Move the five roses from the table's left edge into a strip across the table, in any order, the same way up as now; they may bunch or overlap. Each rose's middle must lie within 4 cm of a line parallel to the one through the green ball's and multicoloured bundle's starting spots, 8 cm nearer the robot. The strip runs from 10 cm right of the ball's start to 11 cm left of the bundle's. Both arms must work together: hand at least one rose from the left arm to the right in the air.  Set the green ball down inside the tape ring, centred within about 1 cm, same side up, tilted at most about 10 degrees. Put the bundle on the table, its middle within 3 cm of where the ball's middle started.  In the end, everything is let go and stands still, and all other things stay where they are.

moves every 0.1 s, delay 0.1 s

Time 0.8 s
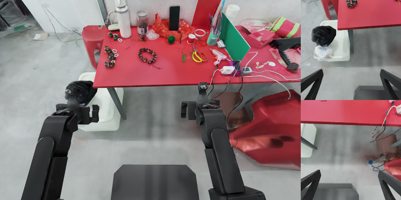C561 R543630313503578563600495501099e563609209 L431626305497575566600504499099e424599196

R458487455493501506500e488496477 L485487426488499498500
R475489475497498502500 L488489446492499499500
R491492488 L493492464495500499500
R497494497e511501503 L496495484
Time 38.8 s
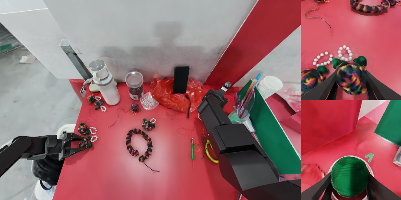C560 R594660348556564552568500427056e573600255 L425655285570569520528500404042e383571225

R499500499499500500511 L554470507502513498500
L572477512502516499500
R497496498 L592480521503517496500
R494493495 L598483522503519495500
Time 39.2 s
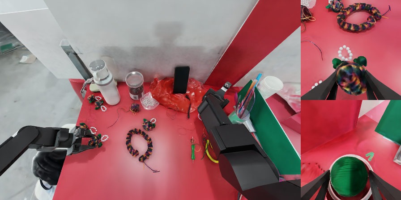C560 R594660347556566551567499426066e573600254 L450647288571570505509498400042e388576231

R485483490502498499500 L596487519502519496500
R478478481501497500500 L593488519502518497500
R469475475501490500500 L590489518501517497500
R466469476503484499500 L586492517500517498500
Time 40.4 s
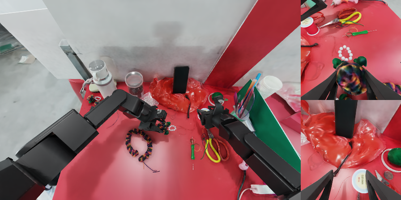C560 R558639317461557572589502546053e616584224 L515641298570566473464500407042e425590269

R476491466502451499495 L492503502
R480489475503452500500 L495502501
R487497479502458498500 L496501501
R489500481500464498500 L497501501e494494505
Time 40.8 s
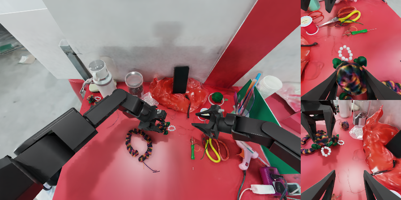C560 R545632303420552529535500594048e626572236 L514641299570566473464500407042e424589271

R490503486500474498500 Le495494506
R491506494500483498500 L498501499
R490509495499491499500
R488511499500497499500
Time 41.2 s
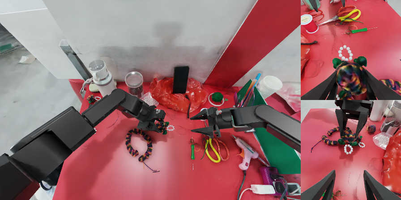C560 R540632298415552505506500600048e626570247 L513641299570567474465500406042e423588271

R491511499
R493511501
R495509501
R497508501 Le497495505
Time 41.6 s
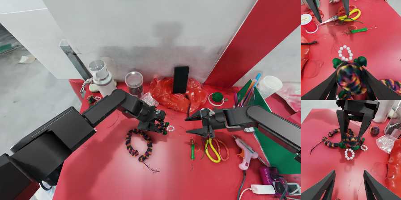C560 R536634298414552504505500600048e623573248 L513642298569567474465500407042e423587272

R501506501 Le497495505
R502506501 L498501501
R502505501
R502505501
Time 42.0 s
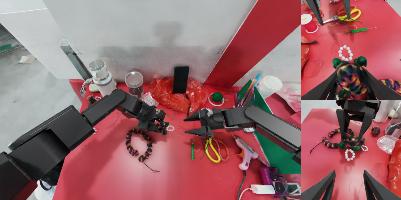C560 R536634298414552504505500600048e622573249 L513642299570567474465500406042e423587273

R502505501
R502505501
R501503501
hold
hold
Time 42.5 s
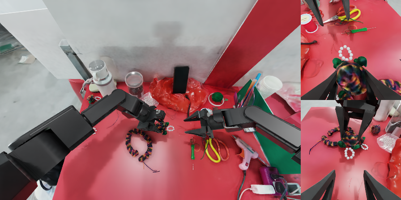C560 R536635298415553504505500600048e622574249 L513642298570567474465500406042e423586273

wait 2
R496502499
R492504499
R481509498
R474513498499500500500
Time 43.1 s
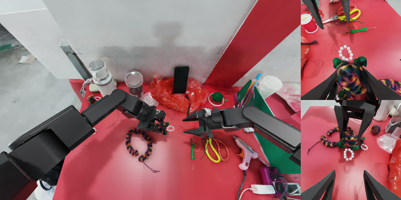C560 R533637299416554505506499600048e620576250 L513642299570567474465500406042e423586273

R471515497
R472516498
R482514499498500500494
R490510499499500500494
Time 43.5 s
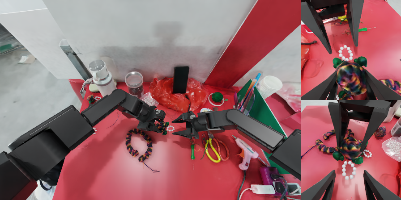C560 R522643298415553504505501600045e613581252 L513642299570567474465500406042e423586273

R498504501500500500489
R501501501499500500489
R501500501500500500489
R500500500500500500489
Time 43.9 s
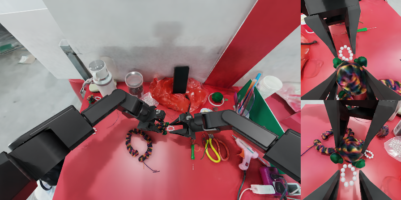C560 R522644299416554504505500600029e612582253 L513642299570567474465500406042e423586273

R500500498499500501489
R499499499499500501489
R500500499500500500490
R500500500500501500491
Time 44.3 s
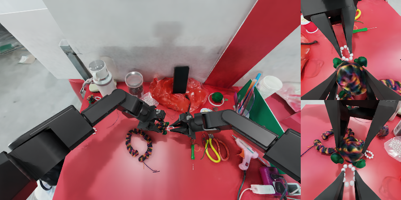C560 R522644299416554504505500600016e612582253 L513642299570567474465500406042e423586273

R500500499500500500494
R500500499500500500495 L500500500500500500535
R500500499500500500504 L500500500500500500535
L500501500500500500522
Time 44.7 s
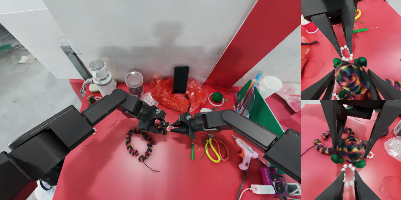C560 R522644299416554504505501600016e612582253 L513641299570567474465500406072e423586273

L500501500500500500505
L499501500
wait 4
L497498501
L494495502
L487488506
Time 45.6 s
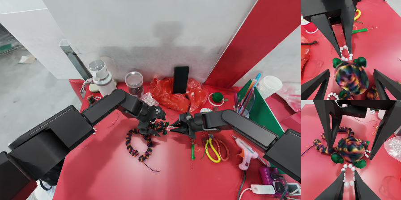C560 R522644299416554504505501600016e612582253 L512641298570567473465499407075e421586273

L482482509501499500500
R509502500500504499500 L475479514502493500500
R519504500500508498500 L471479512502489500500
R541509496499517495500 L466489505502480501495
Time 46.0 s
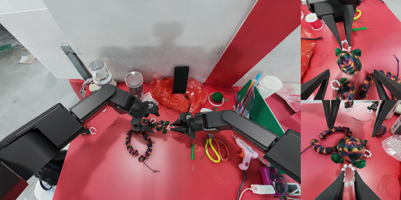C560 R524645300417555509511500599016e614582249 L503633304571568480472500404075e413584268

R560514497498524492500 L465500494500473501495
R566519493497524492500 L460507483498466500500e463507427
R560521495497524493500 L458506486499458501500e470506419
R536520497498515496500 L454505484499455501500
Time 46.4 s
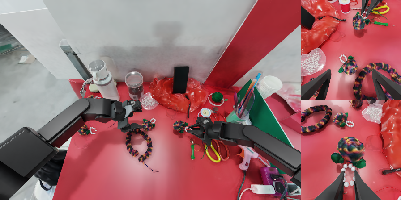C560 R549653300432564535546500589016e621579236 L485635306568571520526502404071e401585245

R517521496499507498500 L457503483498453500500
R509522500499503499500 L456504485498452500500
R503523499 L457503488499452499500
R501518499 L460505487497452498500
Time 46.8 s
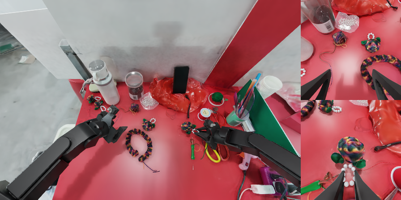C560 R554659298435565539551500586016e621579232 L463638304535573559584503446071e403589216

R500512500 L458506488497451498500
R500506502500500499522 L456507490498450498500
R500504501500500499522 L456508489497449497500
R499503500500500500514 L457510489496451497500
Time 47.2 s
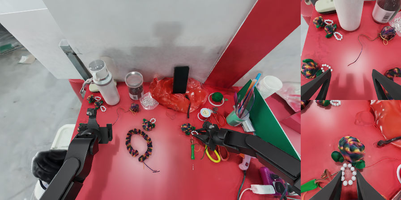C560 R554662298435566539552500586035e620580233 L443639301487575565598502518071e423597200

R499503500 L458512490497454497500
R501500499 L463511495498461497500
R503498497 L469508499499468498500e539513523
R509490494 L477510499499478499500
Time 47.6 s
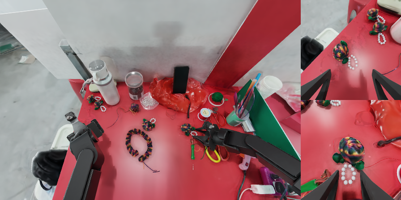C560 R554662298435566539552500586036e621579232 L427642298456577547573500569071e442603202

R512482492 L485514499498485498500
R504475496 L489514499498492499500
R491473502500499499500 L493514501499496499500
R460472516501499500534 L496514501e493501506
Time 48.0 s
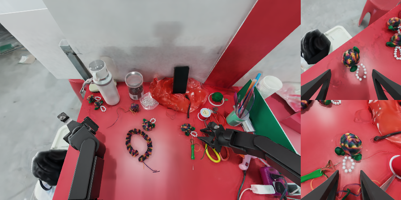C560 R557656297438569537552500585036e622579231 L422646299451577540563500578071e446605207

R438474525501499501534e473527511 L496514501e491500506
R417475534502498504520e457538521 L496509503
R413475540503499504500 L497506501
R420480539502499501500 L500504500
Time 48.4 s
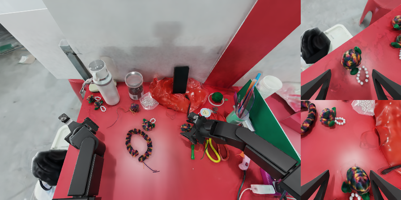C560 R532650307440572536552501585069e610587238 L421649299451578539562500579071e445605208

R422485535500499500500 L499503500
R426491532 L499502500
R430495530499499499500 L499502500
R446501524498499497500 Le492500502
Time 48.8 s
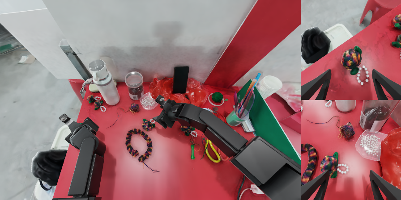C560 R501644321440572535551501586069e589596252 L421650299451578538562500579071e444605208

R457504521 Le491500502
R476510513
R489515508 L502501500
R496516505 L502502499
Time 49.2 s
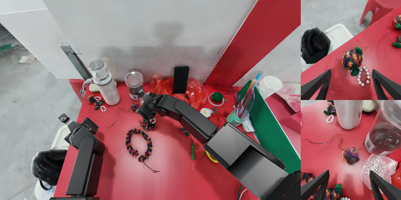C560 R488645327440572534550501586069e576597261 L420650299451578538562500579071e442605209

R497514505 L501501500
R494507503
R494504502
R497503502
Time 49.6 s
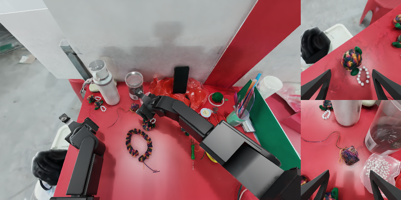C560 R487648328441573534551501586069e574597262 L421650300451578538562500578071e442605209

R500502502
R500501502
hold
hold
hold
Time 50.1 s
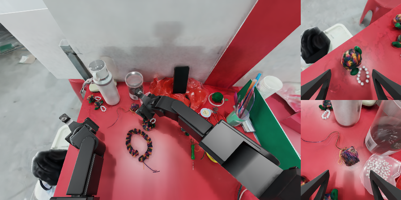C560 R487649328441573534551501586069e573597263 L421650300451578538562500579071e442605209

hold
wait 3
R497503501 L498503501
R494505502 L497507502
R488513504 L491514505
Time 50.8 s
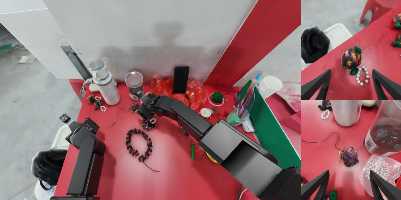C560 R486650329441573534551500586069e571596264 L421651300451578539562500578071e442605210

R484519507 L487521507
R484523508 L482524506
R487525508 L482525504
R493521506499501498495 L486520501498498500495
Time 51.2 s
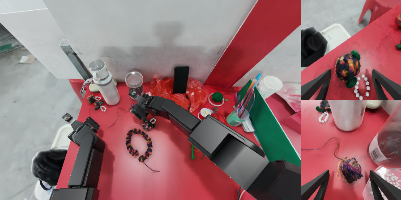C560 R478656333440572535550500586069e564595268 L417659304452578540563499578071e442606213

R498516503499501498495 L489513499498498500495
R501509500499501499492 L494506499499499501492
R502505500499501499492 L495502498500499501492
R501502500500500500492 L496500498500499500492
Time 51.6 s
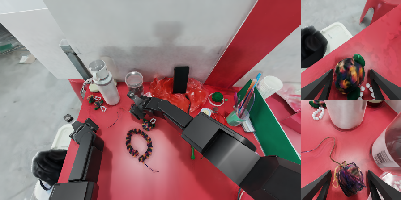C560 R478660333441573535551500586058e561594271 L416663305451578538562500578059e441606216

R501501500500500500492 L496501497500499500492
R501501501500500499492 L496500498500499500492
R501500501500500500492 L496500497500499500492
R500500500500500500492 L497500498500500501492
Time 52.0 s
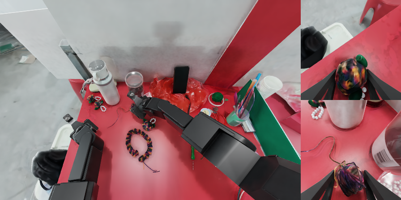C560 R478660334441573535551500586046e560594271 L415663305451579538562500579047e441606216

R500501500499500500492 L498500498500500500492
R500501499499500500492 L498501498500500500492
R500501500500501500492 L498501498500500501492
R500500500500501500492 L500501499500500500492
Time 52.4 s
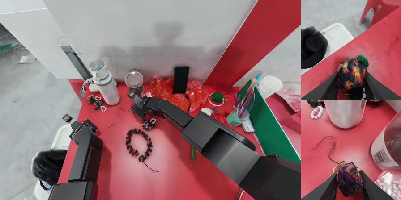C560 R478660334442573535551500586033e560594271 L415662305451578538562500579039e441606215

R499500499500500500492 L501501499500500500495
R499500499500500501495 L500501499500500500495
R499500499500500501495 L501501499499500500506
R500500499500500500506
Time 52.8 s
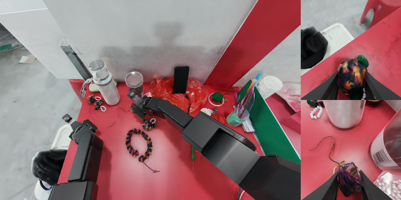C560 R478660334442573535551500586033e560594271 L415662305451578538562500579039e441606215

hold
hold
hold
R501498500500500500508 L501497500500500500507
R502495500 L502494500
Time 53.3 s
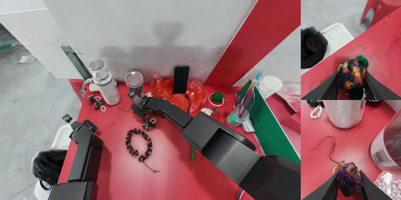C560 R478660334442574535551500586033e561594270 L415663304451579538561500579039e441606215

R505486499500501500500 L506485500501502500500
R508478497501502501500 L512478499501504500500
R531477494501511502500 L532476504501514501500
R553479492501519502500 L551477511501523501500
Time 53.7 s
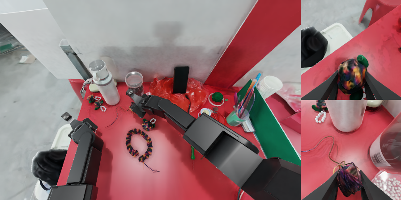C560 R481653333445575538557499582033e566597264 L420656305454579541567501574039e440605214

R569485486501524502500 L564484515501529500500
R573487486501528502500 L566489517501530500500
R572489487502529502500 L559501515500528501500
R571492487502528502500 L556511514500527500500
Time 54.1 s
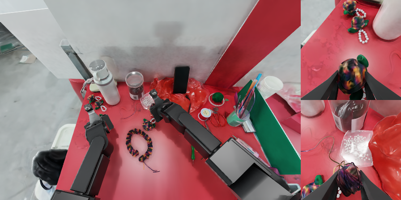C560 R511651328464574557585501553033e578602244 L446651312475578557592500540039e438605213

R564499489502524500500 L534518509499516500500
R558505491502522500500 L514520506499507500500
R535510495501513500500 L504519505
R517514497500505500500 L502519503
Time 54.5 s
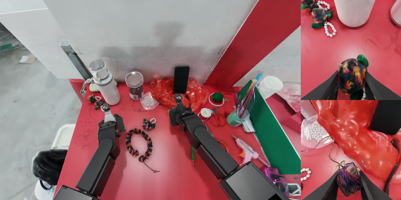C560 R532653324482573566597501525033e582603230 L455658314485578561597500525039e436605215

R508517499 L502515502
R507522498 L502509503
R506518498 L502503505500499500522
R504513498 L503500505500499500522
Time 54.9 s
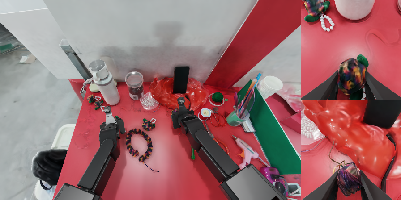C560 R534658323483573566597499525033e582603229 L454662313483579560597502525047e436605216

R502506500499501500522 L505499505500500499513
R501504500499501500522 L505499505
R501502501499500500513 L504499505
R502502501 L504499505
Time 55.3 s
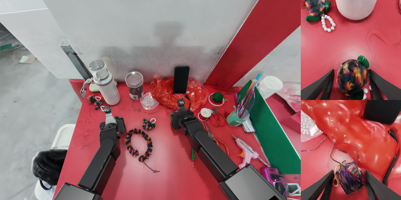C560 R534659323483573566597499525054e582604229 L454662314483579560597501525059e437605217

R502502502 L503499504
R503502502
R502501502
R502501501 L501497498
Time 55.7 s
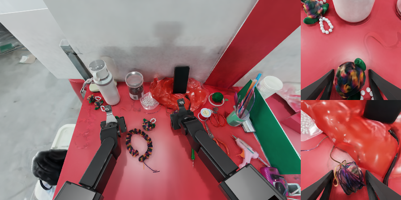C560 R534660323483573566597500525054e582604229 L455662315484578560597501525059e437605217

R502501501 L502494496
R502498498 L501485493501501500500
R503494496 L500476489501503500500
R505483486 L483473493501512500500
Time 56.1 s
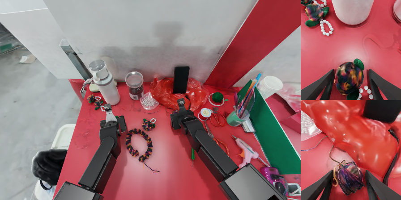C560 R534660323484574565597500525054e583603227 L456657314486579560597499524059e432603217

R507472479 L461473500501519501500
R523461461501500500500 L433475514502523504500
R535452450499500500500 L427479523502526503500
R544447449500499499500 L420485532502527505500
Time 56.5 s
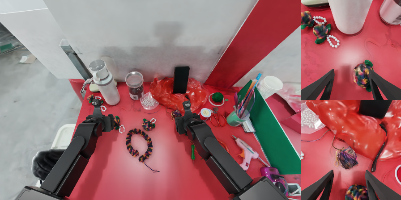C560 R542649309485577562597500524054e591599216 L441649317512579560599496487059e410593220

R543448453501499500500e543468448 L416490539502526505500
R539454457500499500540e538466453 L424499537500521505500e457460548
R536460458499500500540 L433508533497517505500e475469552
R524471473500499500531 L464515525497509502500
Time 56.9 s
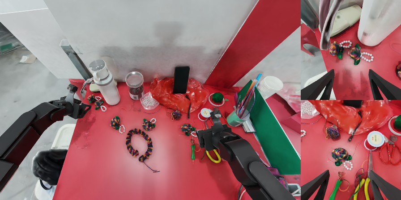C560 R560634291486579559597500523088e606588199 L417644334533576556586500450059e390579235

R513480484501498500512 L478516520497501503500
R503489493 L495516512497500501500
R498492496 L503514514
R498496496 L504509510
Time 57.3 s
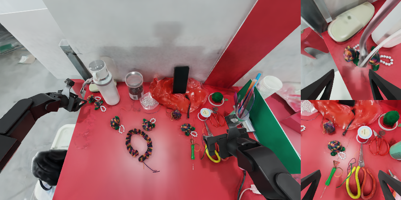C560 R564630288486579559597500524099e612582194 L413648342531578554586500449059e391576247

R498496496 L501506506
R498496496 L499505501
R498496496 L500504499
R498497498 L501502499
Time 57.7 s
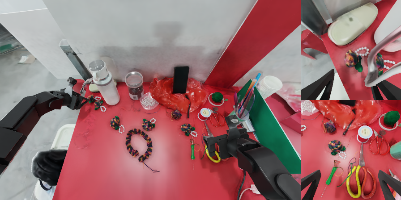C560 R564630287485579559597500524099e612582194 L413650344531578554587500450059e392577250

R499498499 L501502499
L501502499
L501502499
hold
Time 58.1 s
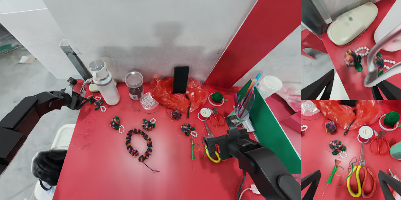C560 R564629287485579559597500524099e612582194 L413650343531579553586500450059e392577250

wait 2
L501503502
L503506503
L506515508
L507522510
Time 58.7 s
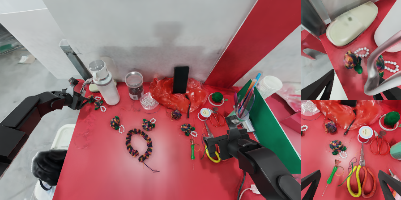C560 R564629287485579559597500524099e612582194 L414652345531578554586501449059e395577253

L507526511
L504527510
L500521506498499501495
L498515502498499501495
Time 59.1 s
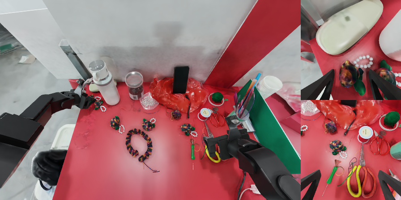C560 R564629287485579559597500524099e612582194 L418661350532578554586501448058e400578261

L497508499499499501492
L497504498499499500492
L500501499500500500492
L498501499500499500492
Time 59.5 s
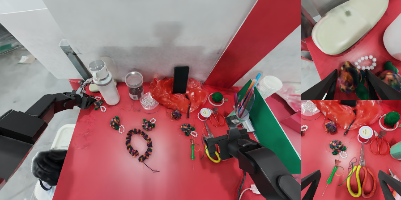C560 R564629287485579559597500524099e612582194 L417663350531578553586501449045e401578264

L499501499500500500492
L499501499500500500492
L499501499500500500492
L499501499500500500492
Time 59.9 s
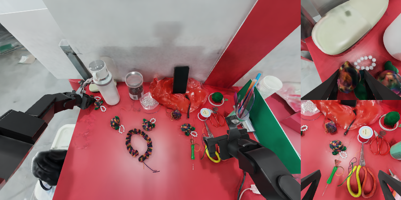C560 R564629287485579559597500524099e612582194 L417663350531578554586501449038e401578264

L499501499499500500492
L499501499499500500495
L499501500500499500495
L499501500500499500506
